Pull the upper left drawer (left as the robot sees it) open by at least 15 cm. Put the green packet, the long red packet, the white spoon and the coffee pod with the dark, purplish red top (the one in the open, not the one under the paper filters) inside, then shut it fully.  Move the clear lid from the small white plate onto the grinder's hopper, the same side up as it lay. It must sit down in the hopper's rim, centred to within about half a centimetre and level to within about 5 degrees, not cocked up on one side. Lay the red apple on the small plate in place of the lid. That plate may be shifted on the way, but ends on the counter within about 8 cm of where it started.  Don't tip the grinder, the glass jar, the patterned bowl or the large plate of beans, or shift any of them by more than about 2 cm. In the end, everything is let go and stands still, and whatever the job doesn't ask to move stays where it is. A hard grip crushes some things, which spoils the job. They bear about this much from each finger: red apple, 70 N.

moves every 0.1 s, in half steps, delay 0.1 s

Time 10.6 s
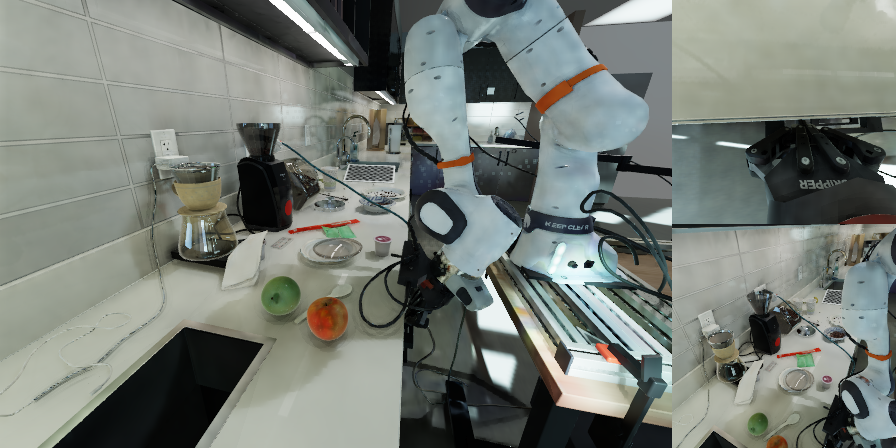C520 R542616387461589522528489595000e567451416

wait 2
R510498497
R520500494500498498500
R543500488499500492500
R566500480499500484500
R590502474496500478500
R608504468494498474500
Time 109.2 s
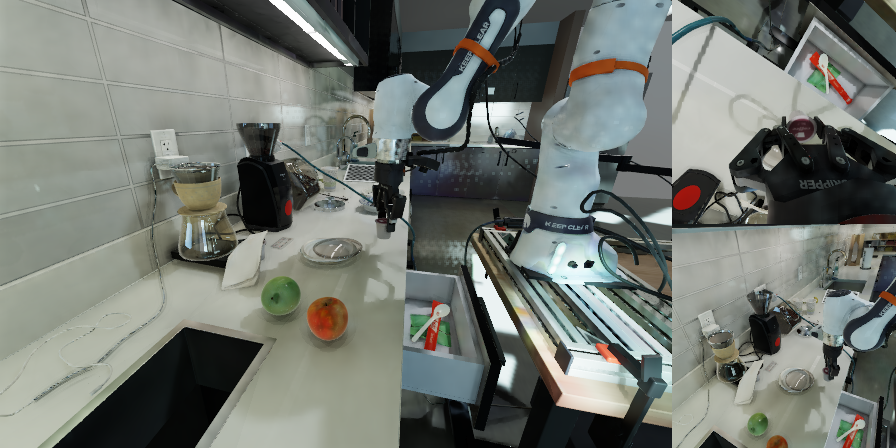C520 R534568422501600500529500404050e616421407

hold
hold
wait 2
R516502476494508501490
R530504453490516501490
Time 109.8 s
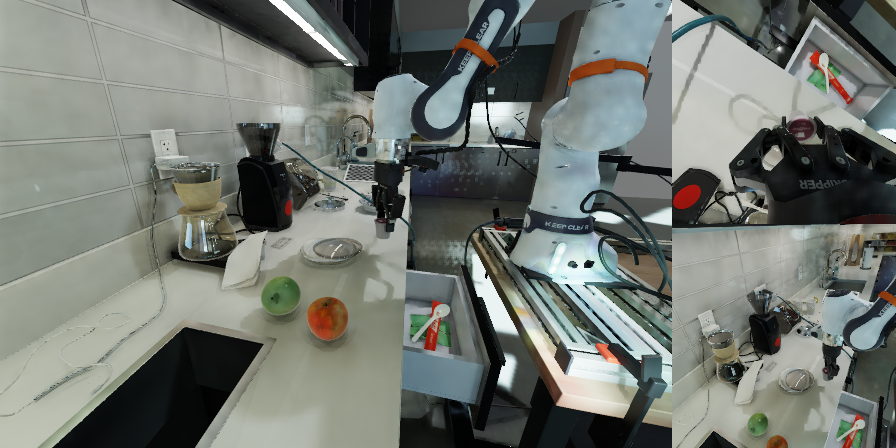C520 R534568422500600499528499404050e616421407

R544506432486520501490
R555504419486522501490
R559500416492522501490
R561494420498524502490
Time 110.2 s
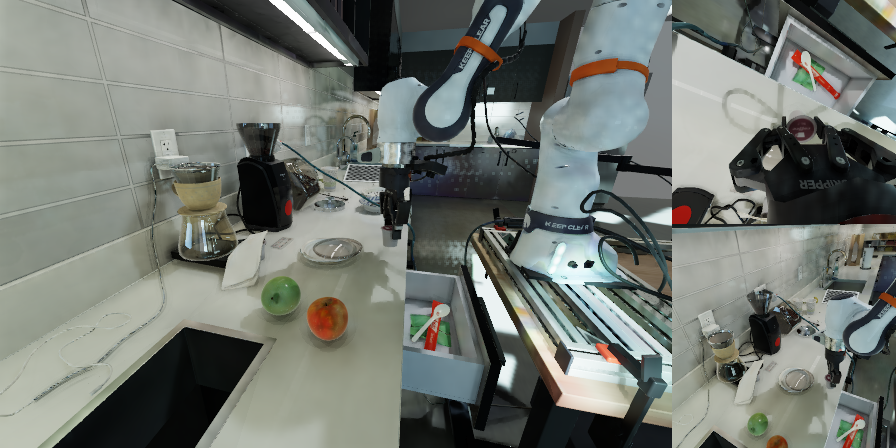C520 R539571411502600491517490402050e617421405

R561492422502526502490
R561490424504528502490
R561490426504528502490
R559490426504528502490
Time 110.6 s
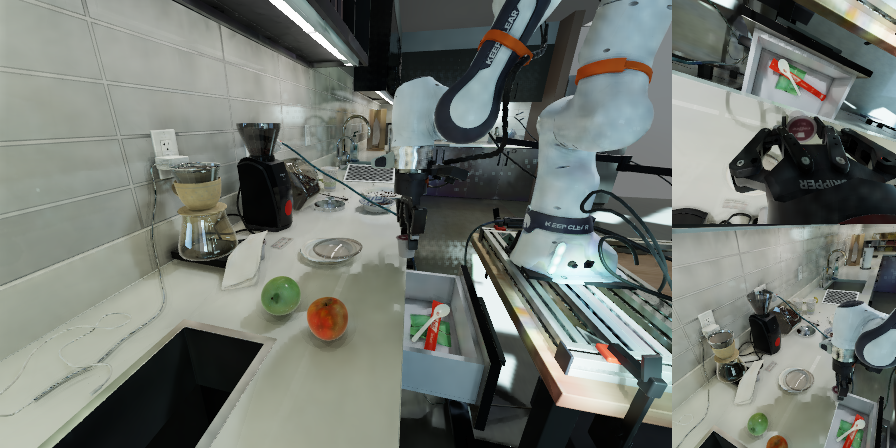C520 R547571398504599490505489401050e623420401

R560490428506528501490
R560490428506528499490
R558492430506528499490
R558492432506528499490
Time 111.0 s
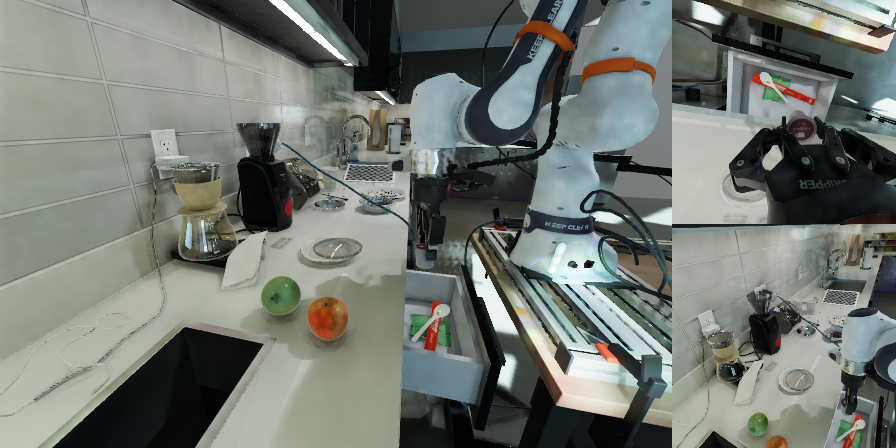C520 R554571386505599490492491401050e629420398

R557500439506528497490
R553506445508528495490
R546520456506524495490
R539532464506518497490
